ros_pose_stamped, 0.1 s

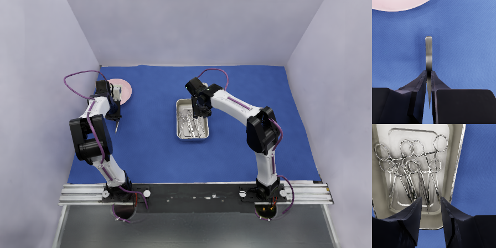R 360 -31 85, 39 4 -92, 12 -99 0, 32. L 361 388 52, 39 4 -92, 4 -100 -2, 9. Camera -176 54 952, 49 -2 -87, 0 -100 2
right_pose: {position: {x: 0.3597, y: -0.0315, z: 0.0848}, orientation: {x: -0.978, y: -0.059, z: -0.198, w: 0.010}}
right_gripper: {position: 0.0323}
left_pose: {position: {x: 0.3613, y: 0.3885, z: 0.0524}, orientation: {x: -0.979, y: -0.019, z: -0.201, w: 0.016}}
left_gripper: {position: 0.0088}

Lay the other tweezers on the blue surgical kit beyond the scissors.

right_gripper: {position: 0.0324}
left_pose: {position: {x: 0.3817, y: 0.3914, z: 0.0693}, orientation: {x: -0.970, y: -0.010, z: -0.241, w: 0.000}}
left_gripper: {position: 0.0000}
